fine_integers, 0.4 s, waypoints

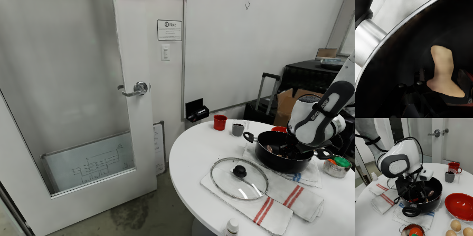R 562 -158 25, 1 -17 -98, 43 89 -15, 48. Camera 345 714 602, 71 -53 -46, -59 -81 1
56195,-15838,2515,6763,30050,-2598,4753

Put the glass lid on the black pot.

56571,-13634,13515,6650,30119,-2660,6991
